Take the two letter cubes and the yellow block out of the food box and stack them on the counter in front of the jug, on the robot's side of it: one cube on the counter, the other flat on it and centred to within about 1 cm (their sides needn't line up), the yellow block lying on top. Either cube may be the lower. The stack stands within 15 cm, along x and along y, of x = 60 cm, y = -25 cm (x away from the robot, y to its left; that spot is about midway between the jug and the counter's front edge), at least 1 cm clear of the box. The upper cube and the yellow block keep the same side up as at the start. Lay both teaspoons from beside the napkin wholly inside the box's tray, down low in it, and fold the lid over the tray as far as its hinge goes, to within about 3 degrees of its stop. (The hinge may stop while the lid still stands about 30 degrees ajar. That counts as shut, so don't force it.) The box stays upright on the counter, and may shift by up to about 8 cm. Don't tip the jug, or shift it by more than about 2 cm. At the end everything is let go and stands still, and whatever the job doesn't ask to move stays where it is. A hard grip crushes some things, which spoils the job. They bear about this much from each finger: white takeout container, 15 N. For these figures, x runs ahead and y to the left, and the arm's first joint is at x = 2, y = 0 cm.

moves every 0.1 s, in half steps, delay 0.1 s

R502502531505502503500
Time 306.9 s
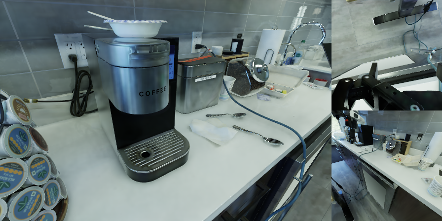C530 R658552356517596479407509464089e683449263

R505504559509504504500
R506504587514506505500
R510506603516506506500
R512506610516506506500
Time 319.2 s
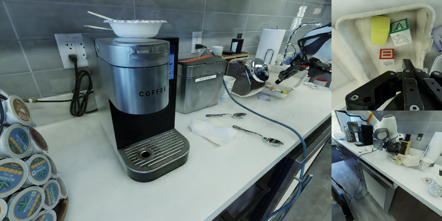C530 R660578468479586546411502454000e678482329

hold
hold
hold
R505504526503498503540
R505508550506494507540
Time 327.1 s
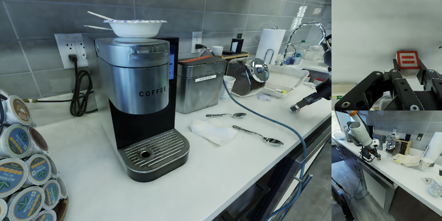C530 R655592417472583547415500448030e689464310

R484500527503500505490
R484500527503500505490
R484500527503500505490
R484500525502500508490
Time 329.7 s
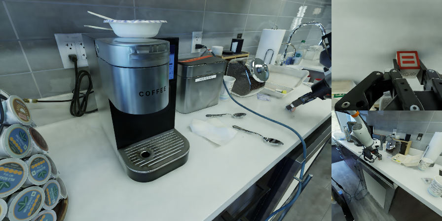C530 R652592421469582549415499448030e692467313

R505498497500500500515
R503498497500500500508
R504494501
R503492503
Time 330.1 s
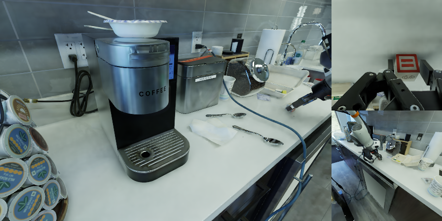C530 R652593420470582548415499448045e692467313

R501494504
R499496502
R496498501
R494500500
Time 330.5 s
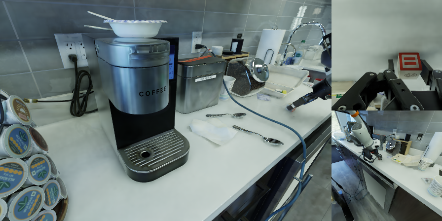C530 R653592420470582549414499448044e692466313

R496500499
R496468499
R498438501
R503404510498504501500
R509380518498510499500
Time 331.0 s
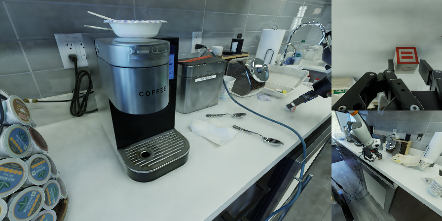C530 R652588421468582548415498447044e690464310

R509398527492526500500
R507426533486540504500
R507462542481550507500
R505490552479554507500
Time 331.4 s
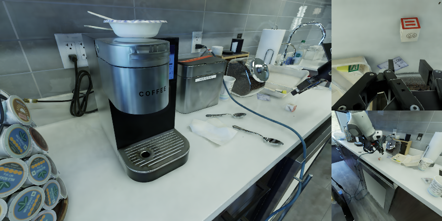C530 R654574424474584548410497456044e682458302

R508506564480556509500
R508510572480556509500
R506514581480556509500
R506518585480554509500
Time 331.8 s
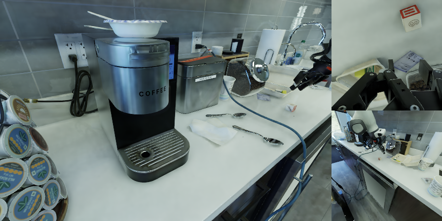C530 R657572429483588545402490482044e677459303

R505518590479554507500
R503520592481554507500
R504520594481554505500
R502522595481554505500
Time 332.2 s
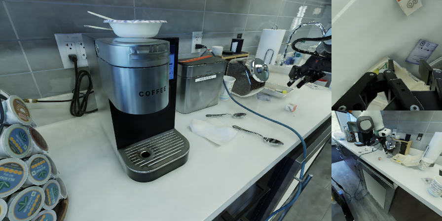C530 R659571437489592538402484510044e674463308

R502524595481554505500
R502524595482554503500
R503524590482550501500
R499526585485544500500
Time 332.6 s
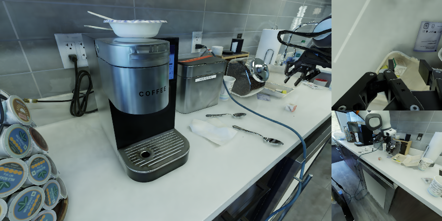C530 R661571446494595530409482537044e672468316

R497526577487538499500
R494526564493526498500
R492526556493522498500
R490524548495520497500
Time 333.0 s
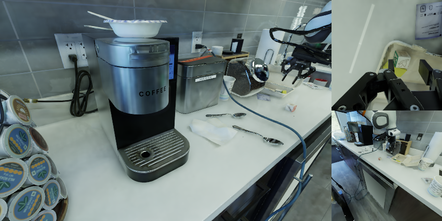C530 R663571453497597524417484554044e670475323

R489522546493520498500
R489522544493518498500
R487522545495518497500
R487524545495518497500
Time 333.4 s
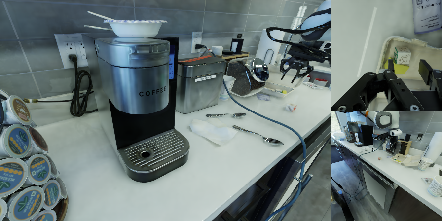C530 R664571456498598520422486561044e670479326

R485526539497514497500
R484526533499510498500
R482526527499506498500
R483526523
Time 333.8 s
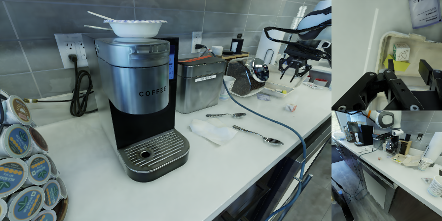C530 R664571458499598518426487566044e669483329

R483524521
R482522519
R484522517
R487516514
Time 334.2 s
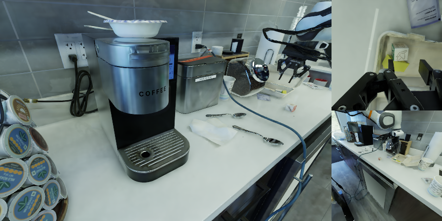C530 R663573460499598518427487567044e669485330

R494508508
hold
R504494499
R503494497
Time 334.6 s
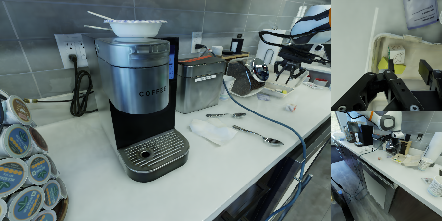C530 R662575462500598518427488567044e667488332

R501496496
R500498494
R500498494
R500498494
R500498494
R500498494
R500498494
R507524502500504500500
R515544509500508500500
R516548512500508500500
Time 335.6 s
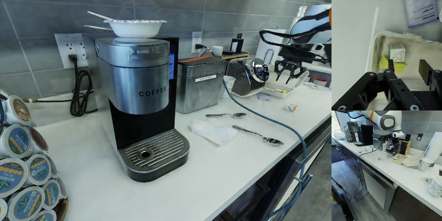C530 R662575461501598518427488568044e668488332

R512558515
R507558519
R504554522
R502548524506502500500
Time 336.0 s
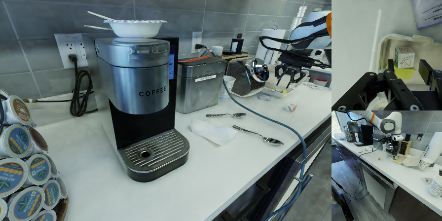C530 R664582461501599516429490569044e668490333

R500542523506502500500
R500536523506502500500
R499532521506500500500
R497528521506500500500
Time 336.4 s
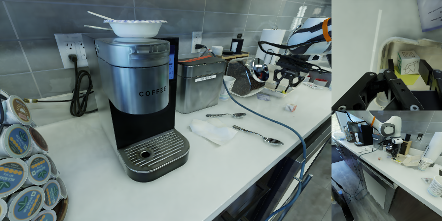C530 R665587461501599515429490570044e668492335

R497528521506500500500
R497528521506500500500
R499528519506500500500
R499528519506500500500
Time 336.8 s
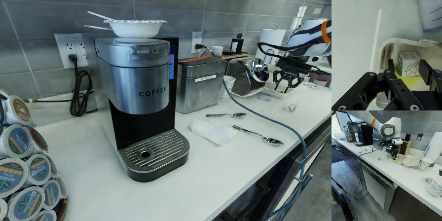C530 R664588461501599516429490570044e668493335

R499528519506500500500
R500528516
R500528516
R504526514
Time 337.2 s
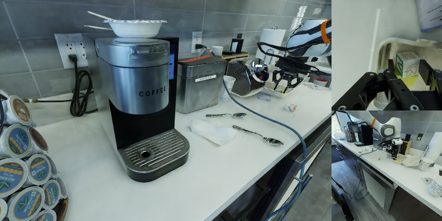C530 R664588462500598517429488570044e668493335

R506526507
R509524504
R511522501
R513522501
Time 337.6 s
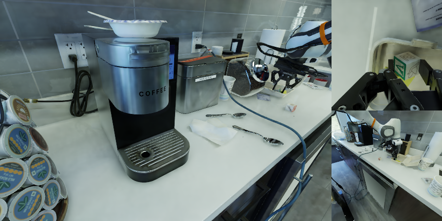C530 R663589463500598519429486569044e667494335

R513522501
R513522501
R512520499
R512520499
R512520499
R512520499
R512520499
R512510497
R509498496
R509492496
R509484496
R511476495
R512468497
R509470496
R505470497
R501472496
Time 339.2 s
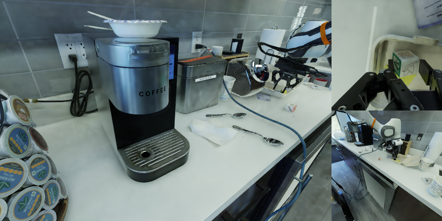C530 R664588464500598519430486570044e668494335

R497470495
R497470495
R497470495
R497474497
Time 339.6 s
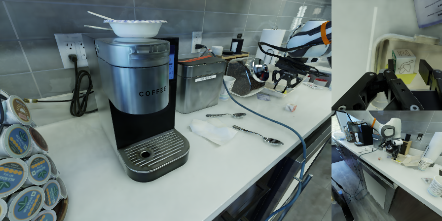C530 R664588464500598519430486570044e668494335

R499480496
R501490496
hold
R501504498
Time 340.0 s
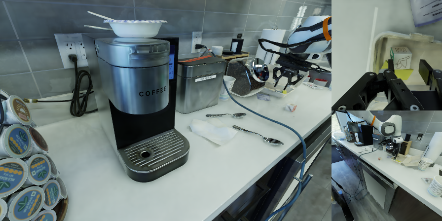C530 R664584464500598519429487569044e668493335

R501506498
R501506498
R501506498
R502506499
R500504500
hold
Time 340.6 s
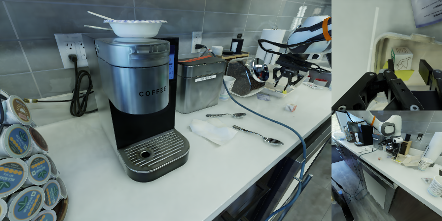C530 R664585463501598518429488570044e668492335

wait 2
R503504503502508499500
R507506504502516499500
R505512505502514499500
R503518505502508499500
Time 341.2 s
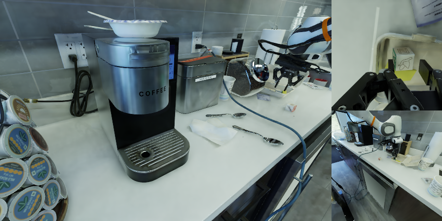C530 R665585463502598518432488573044e668492335

R502522506
R500524508
R501524510
R499522511
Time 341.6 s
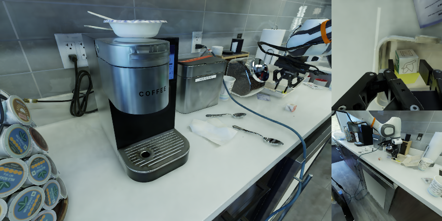C530 R665587462502599517434489574044e667493335

R499518511
R499514511
R498510509
R498506509
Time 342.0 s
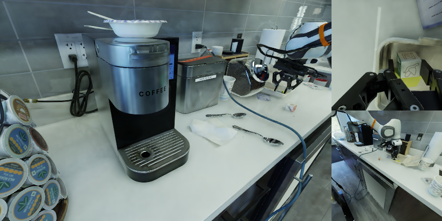C530 R665590462503599517434489574044e667494335

R498504509
R498502509
R496502509
R498502507
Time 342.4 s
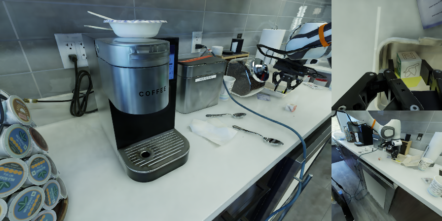C530 R665590463503598518434489574044e667494336

R497504505
R497502503
hold
hold
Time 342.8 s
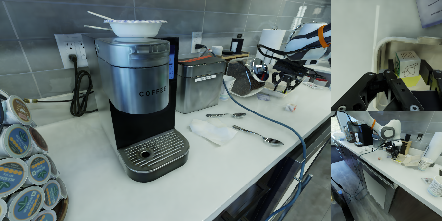C530 R665591463503598519434488574044e667495336

hold
hold
R498500501499500502460
R498500501499500502460
R498500501499500502460
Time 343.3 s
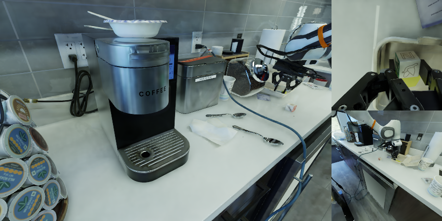C530 R665591463503598519434488574037e667495336

R498500501498500501468
R498500501498500501469
R498500501498500501469
R498500501
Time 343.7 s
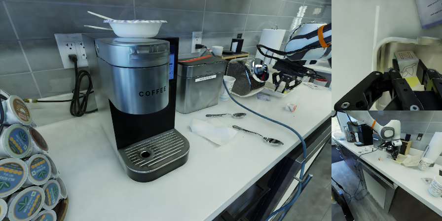C530 R665591463503598519434488574031e667495336

R500500500
hold
hold
R502472501
R502446501
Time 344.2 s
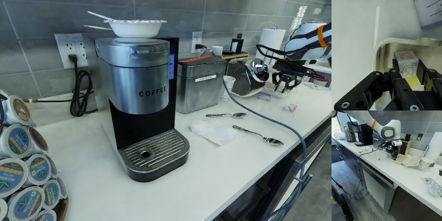C530 R665590463502598518434488574031e667495336

R498416486500496500490
R494396469500490500490
R489414435499480496490
R484440405497468495490
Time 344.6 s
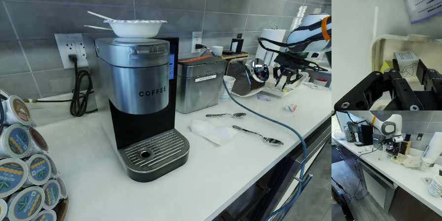C530 R664581464501598519433487573031e667492334

R482472391496466493490
R481490379496464493490
R482498376498462492490
R483500378500462494490
